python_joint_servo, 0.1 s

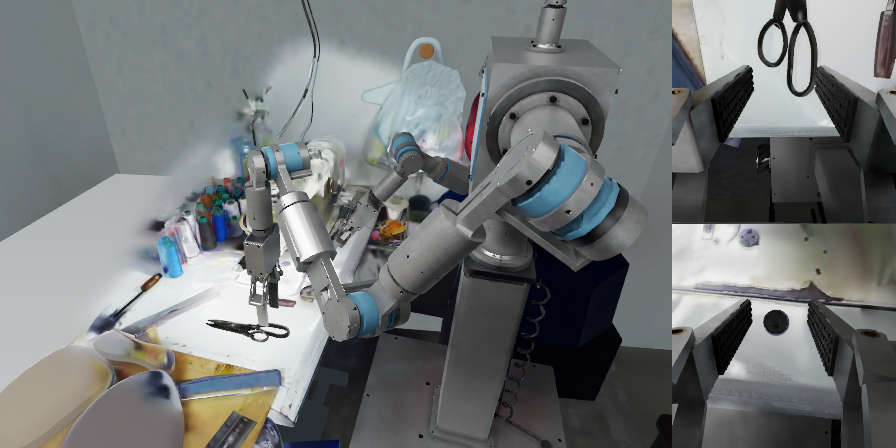R joints 107 -96 -119 -102 -12 85 22, 443 -102 40, 61 6 -79, 9 -100 0, 45. L joints -122 -92 131 -96 -22 118 -48, 474 227 83, 4 -3 -100, 0 -100 3, 49. Camera 123 890 754, 24 -82 -52, -96 -28 -1
right.servo_j([1.862, -1.677, -2.071, -1.778, -0.209, 1.481, 0.387])
right.gripper.move(0.045)
left.servo_j([-2.133, -1.599, 2.279, -1.671, -0.380, 2.055, -0.837])
left.gripper.move(0.049)

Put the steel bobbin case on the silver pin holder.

right.servo_j([1.858, -1.674, -2.076, -1.752, -0.208, 1.449, 0.400])
right.gripper.move(0.046)
left.servo_j([-2.136, -1.598, 2.282, -1.670, -0.377, 2.048, -0.833])
left.gripper.move(0.048)
